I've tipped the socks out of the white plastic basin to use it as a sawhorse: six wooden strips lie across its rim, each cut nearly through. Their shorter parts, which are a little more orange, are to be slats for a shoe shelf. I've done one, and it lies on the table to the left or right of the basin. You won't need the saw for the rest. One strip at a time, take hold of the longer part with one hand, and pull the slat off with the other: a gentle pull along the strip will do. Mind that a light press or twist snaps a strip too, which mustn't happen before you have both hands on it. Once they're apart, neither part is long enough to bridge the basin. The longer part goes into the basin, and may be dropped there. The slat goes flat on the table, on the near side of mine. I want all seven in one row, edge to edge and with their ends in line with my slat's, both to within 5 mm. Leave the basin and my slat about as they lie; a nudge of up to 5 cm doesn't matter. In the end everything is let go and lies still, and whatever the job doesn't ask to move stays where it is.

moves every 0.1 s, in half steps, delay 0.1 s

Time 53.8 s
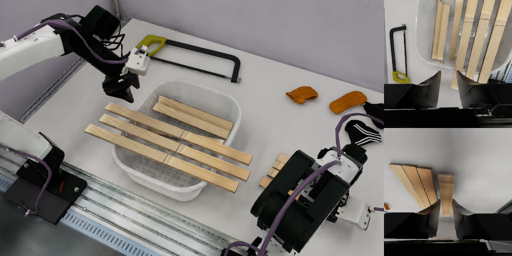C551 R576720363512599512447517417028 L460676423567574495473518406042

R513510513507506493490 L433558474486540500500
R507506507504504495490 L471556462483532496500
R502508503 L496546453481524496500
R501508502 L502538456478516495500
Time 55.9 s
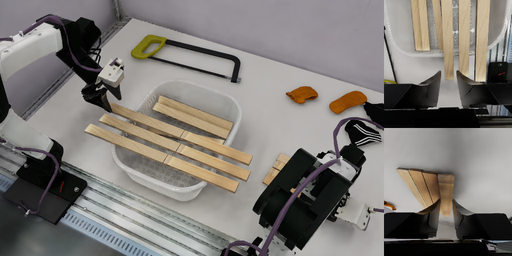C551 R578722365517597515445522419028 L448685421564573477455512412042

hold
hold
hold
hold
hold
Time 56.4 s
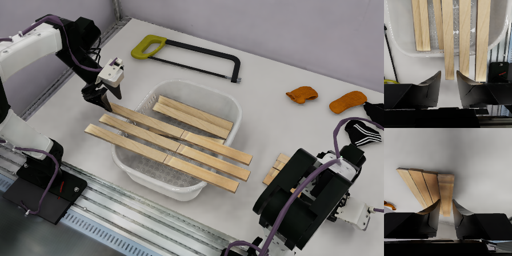C551 R578722365517597515445522419028 L448685421564573478455513412042

hold
R500500500500500500514
R500500500500500500510
R500500500500500500509
hold
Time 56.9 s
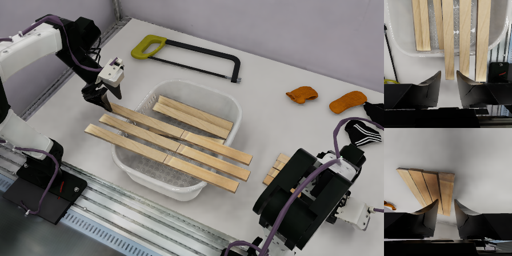C551 R578722365517597515445522419038 L448685421564573478455513411042

hold
hold
R500464500499488498500 L497502499
R501430502496474498500 L494504499497500502500
R502384506492434491500 L494506499
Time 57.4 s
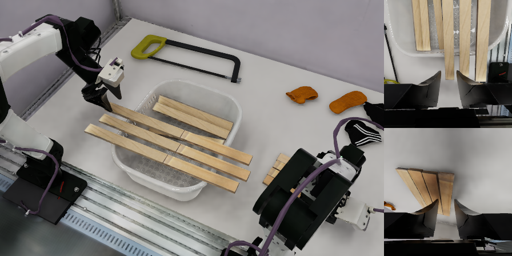C551 R578721365516598515446521418038 L448685421564573478455512411042

R507346515489398483500 L496508498495500503500
R496336512486368478500 L493508497495500503500
R477344501480352477500 L493510497495498503500
R447372496479346475500 L493510497495498503500
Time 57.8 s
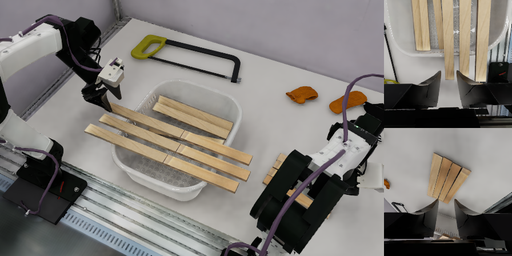C551 R582700370520596520486523404038 L448685421564574478455512411042

R428396499479342475500 L493508497495498503500
R396428512488342474500 L496504500
R379444523497342473500 L497504499
R361460535509342473500 L497504499
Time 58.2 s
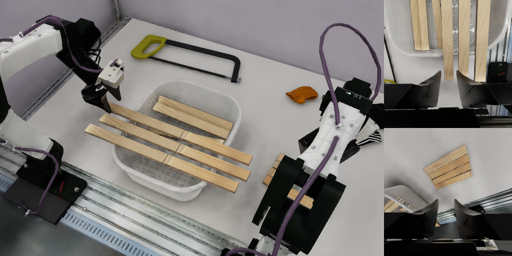C551 R572686373515596524558511419038 L448686421564574477455511411042

R355468544517344475500 L497504499
R351480549525346479500 L497502499
R351490553528348484500
R354490561535350492500
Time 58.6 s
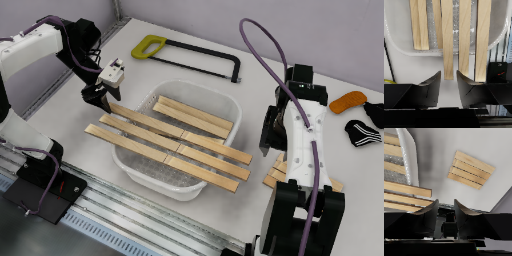C551 R548682378502594535599504484038 L448686421563574477456510411042

R351486568541348497500
R346484568543346508500
R339488568542344513500
R372504556534370516500
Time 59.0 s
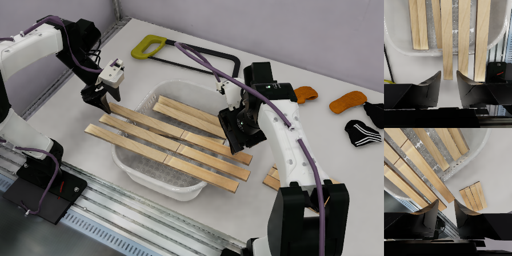C551 R527682384476589538584500554038 L447686421563574477456509411042

R404508550532396517500
R442504540528434518500
R462506529524460515500
R473506520516476514500
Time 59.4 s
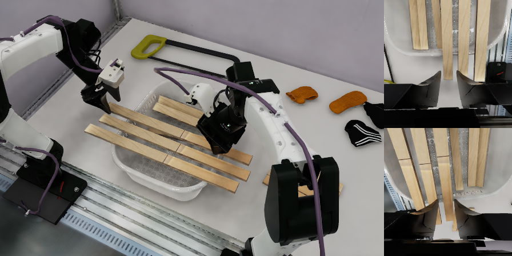C551 R515686389456585528551497586038 L447686421563574477456509411042

R478502517510486512500
R480490517510490512500
R480488517510492512500
R483490514508492512500
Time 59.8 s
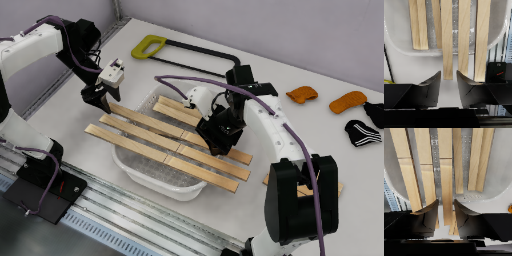C551 R514688389454584528547496588038 L447686421563574477456509411042

R483490514508494512500
R485492510504494509500
R488494508503496508500
R493498504
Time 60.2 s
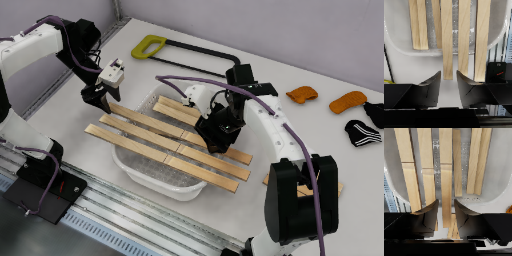C551 R512687390450582529544495590038 L447686421563574477456509411042

hold
hold
hold
hold
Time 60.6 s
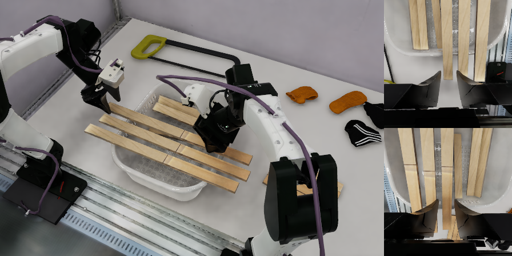C551 R511687391448581529543496590038 L447686421563574477456509411042

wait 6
L499500503
L500500504
L500500504
L500500504
L500500504
L500498504
hold
hold
hold
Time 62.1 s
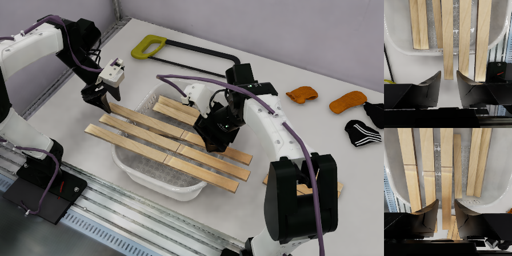C551 R511687391448581529543495590038 L447686421563574477456509411042

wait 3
R502508499496500498500 L500508500496500500500
R502514499 L500514500494500502500
R502518499493500497500 L501518502491500504500
R501518497493500497500 L502520499491502504500
R501516497494500499500 L502520499491502504500
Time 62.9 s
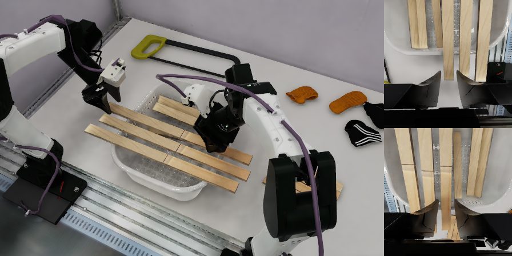C551 R511688391449582528543496590038 L447688422562574475456506410042

R498514497494500499500 L503518501492502503500
R498510497 L503512501
R498508497 L503506501
R498506497
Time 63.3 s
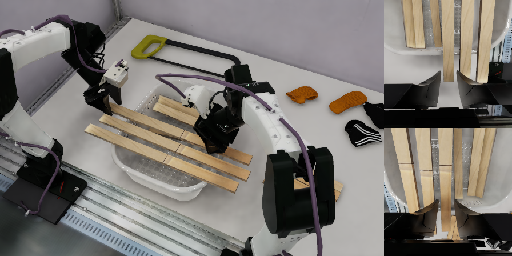C551 R512690392450582526544498590038 L447691422560574471456500410042

R498504497
R500504496
R500504496
R500504496
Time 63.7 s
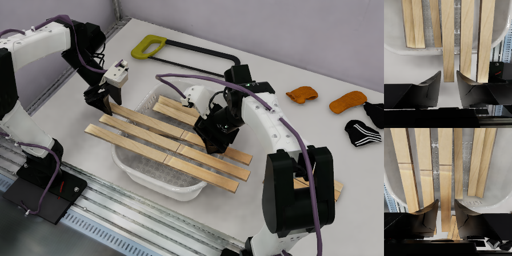C551 R512690392450583526544498590038 L447691422560574471456501410042

R500504496
R501504497
R501504497
R501504497
R500504496
R501504497
R501502497
hold
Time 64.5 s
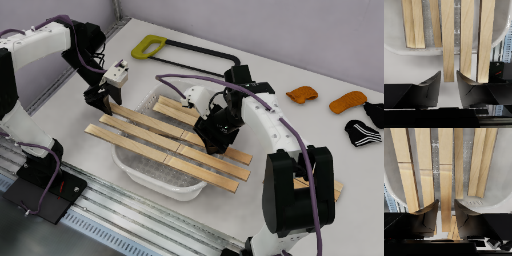C551 R512690391450583526544498590038 L447691422560574471456501410042

hold
L501500497498500501472
L501500497498500501472
L501500497498500501480
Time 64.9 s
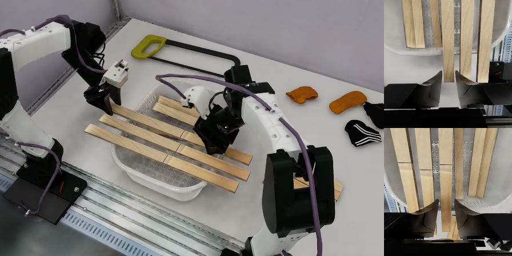C551 R512690391450583526544498590038 L447691422560574471456501410032

L500500500498500501488
L500502500498498501488
L500502500498498501488
R499500498500500500476
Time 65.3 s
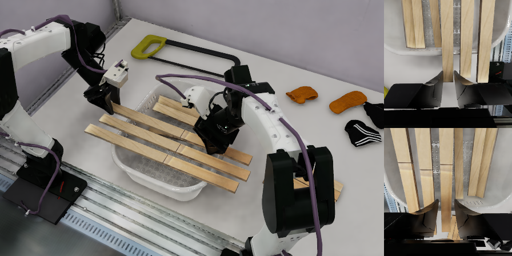C551 R512690391450583526544498590038 L447691422560574471456501410028

R499500498500500500476
R499500498500500500482
R500500500500500500487
R500500500500500500487
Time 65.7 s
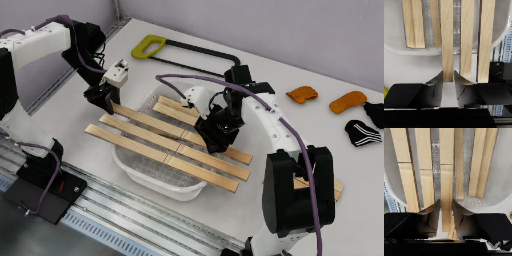C551 R512690391450583526544498590028 L447691422560574471456501410028

R500500500500500500487
R508498495 L500500500
R520496490 L500498500
R526490485 L500490500
R530482480 L498484501
R534466478 L498472501
R529450479 L499460503
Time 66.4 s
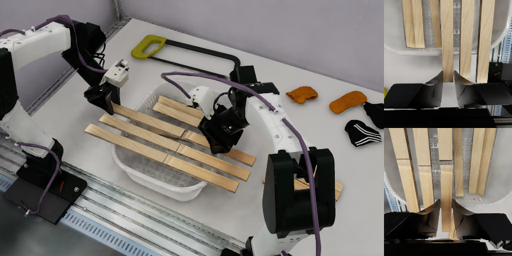C551 R515690390450583525546500589028 L448690422560574471457500410028

R522438486504494500490 L500454500
R517426494508494502490 L499454498
R508440497509492503490 L497468495
R502456496509492503490 L496480493
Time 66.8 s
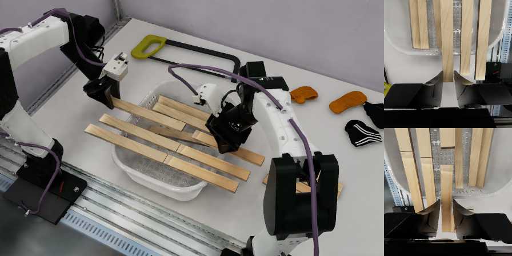C551 R519685388452584524547501589028 L448685423561574472457502410028

R495470496507492503490 L496488493
R493472500508492505490 L497490495
R493472504509494503490 L498490497
R493472507510494505490 L499490498
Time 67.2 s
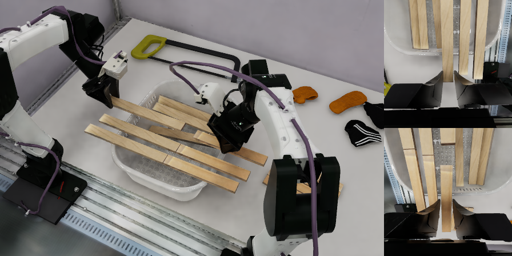C551 R520684387452585523546502589028 L448684422561574471457500410028

R493474507510494505490 L500492500
R493480504508496505490 L500494500
R497490502
hold
